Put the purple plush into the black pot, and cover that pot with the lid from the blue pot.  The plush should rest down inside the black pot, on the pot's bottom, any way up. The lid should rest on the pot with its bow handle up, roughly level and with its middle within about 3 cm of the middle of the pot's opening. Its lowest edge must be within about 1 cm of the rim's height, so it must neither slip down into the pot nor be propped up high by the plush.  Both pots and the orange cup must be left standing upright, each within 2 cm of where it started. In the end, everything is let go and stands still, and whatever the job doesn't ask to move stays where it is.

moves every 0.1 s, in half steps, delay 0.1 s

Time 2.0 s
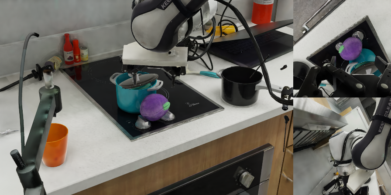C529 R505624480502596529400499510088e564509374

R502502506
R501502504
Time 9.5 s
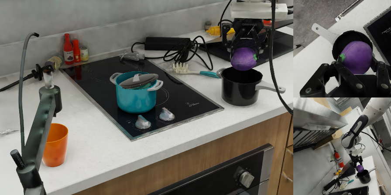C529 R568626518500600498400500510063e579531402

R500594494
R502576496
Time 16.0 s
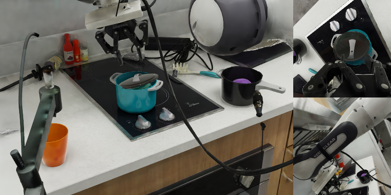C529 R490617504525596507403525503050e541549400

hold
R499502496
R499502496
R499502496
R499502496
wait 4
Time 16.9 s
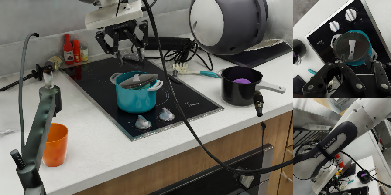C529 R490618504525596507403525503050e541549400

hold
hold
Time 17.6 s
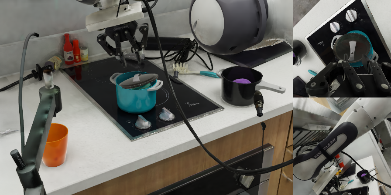C529 R491620504526596506403525504030e541549400

R513540510504508499500
R513540510504508499500
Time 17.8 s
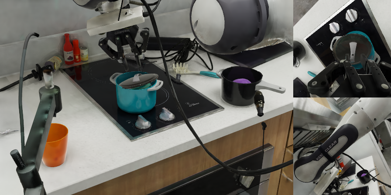C529 R492623504526596506403525505030e541549400

R512532508504506499500
R509526508506506498500
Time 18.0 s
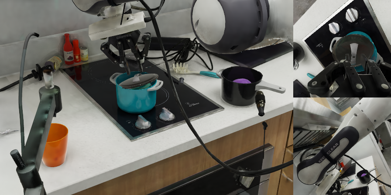C529 R493626504526596506403525505030e542549400

R506518508506504498500
R505510506506504498500
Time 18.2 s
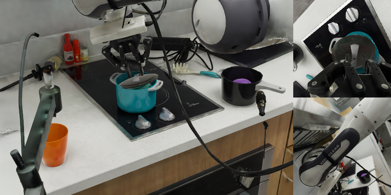C529 R493628504525597506403525506030e542549400

R505504506506504498500
R505498506506504498500
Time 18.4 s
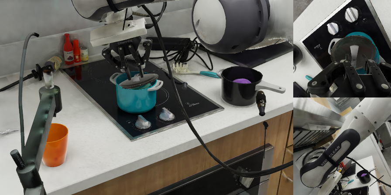C529 R493629504525597506403525506030e542549400

R506496508506504498500
R505496509506504498500
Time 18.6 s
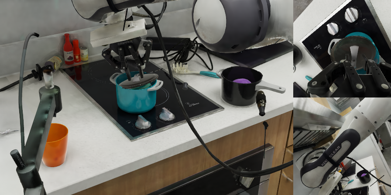C529 R493628504525597506403525506030e542548400

R505498509505504496500
R504498507
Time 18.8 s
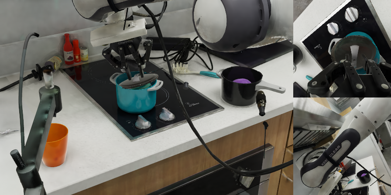C529 R494628505525596506403525507030e542548400

R501500504
hold
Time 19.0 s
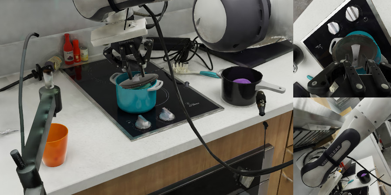C529 R494628505526596507404525508030e542548400

hold
hold
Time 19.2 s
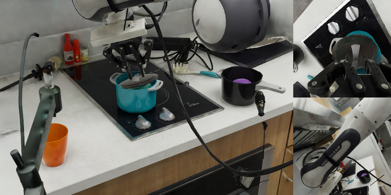C529 R494628505526596507404526508030e542548400

hold
R501502504
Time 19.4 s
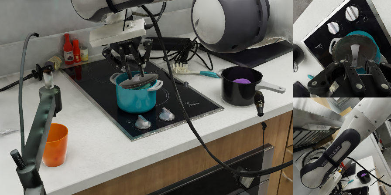C529 R494628505527596507404526508030e542548400

hold
hold
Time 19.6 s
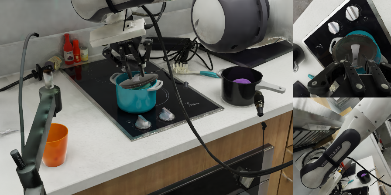C529 R494628505527596508404526508030e541548400

hold
hold
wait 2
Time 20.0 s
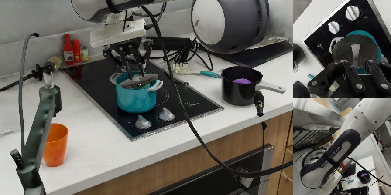C529 R494628505527596508404526508030e541549400

hold
hold
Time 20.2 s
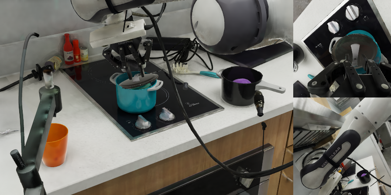C529 R494628505527596508404526508030e541549400

hold
hold
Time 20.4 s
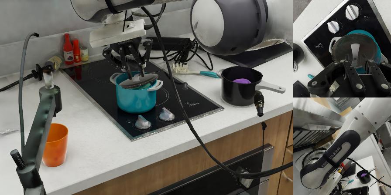C529 R494628505527596508404527508030e541549400

hold
hold
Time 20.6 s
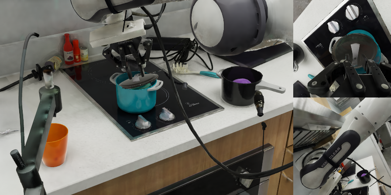C529 R494628505527596508404527508030e541549400

R500500497498498501470
R500502497498498501470
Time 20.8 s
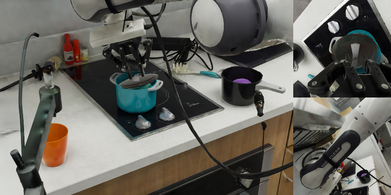C529 R494628505527596508404527508027e541549400

R500502497498498501474
R500504497498498501484
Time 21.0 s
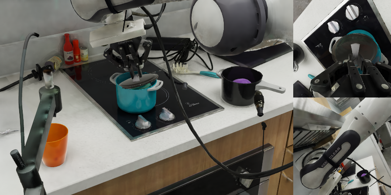C529 R494628505527596508404527508012e541549400

R500504497498498501489
R500504497498498501489
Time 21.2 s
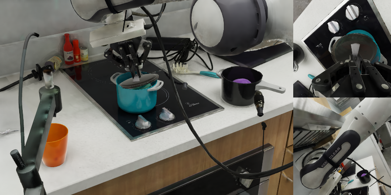C529 R494628505527596508404527508012e541549400

R502494496498500501489
R502482496
R506454492
R512426490
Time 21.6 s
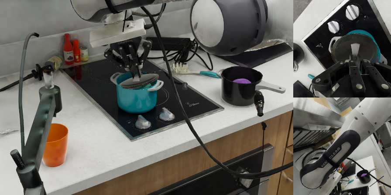C529 R494627505527596507404527508012e541549400

R536422493502498506490
R557432496504498507490
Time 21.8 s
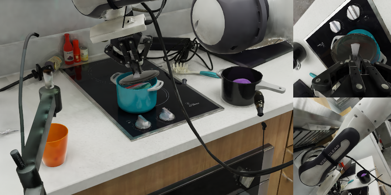C529 R495621506526596509404526508012e543546399

R599462502508496512490
R629488503510496515490
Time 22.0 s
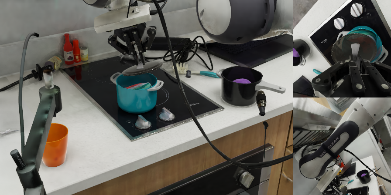C529 R499618508525596511403524508012e546541399

R659506502513496518490
R675512496512496521490
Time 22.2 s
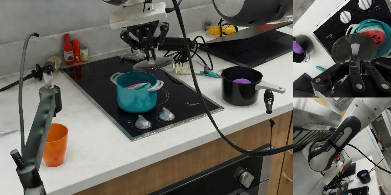C529 R509618513521597515402520508012e552535398

R680512489514496522490
R676510484515496524490
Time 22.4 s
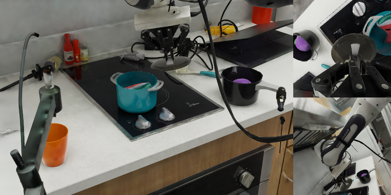C529 R527621517515597520401514508012e560527395

R656506480514496522490
R639504479512496521490
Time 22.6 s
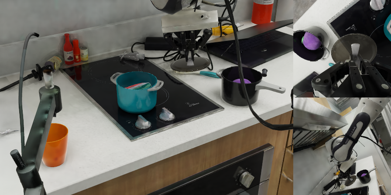C529 R540622518510597523401509507012e567523394

R611500479513496518490
R587498481511496517490
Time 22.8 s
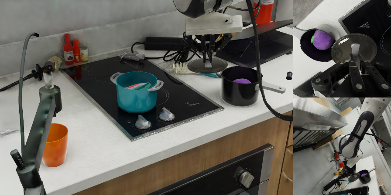C529 R547623518508596525400506506012e570521393

R557494481509498513490
R534492481506498510490
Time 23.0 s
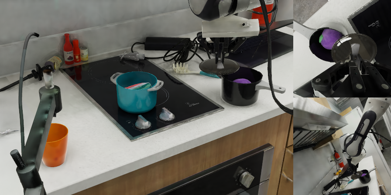C529 R554624518505596528400503506012e573519391

R513488481505500509490
R500486482504500507490
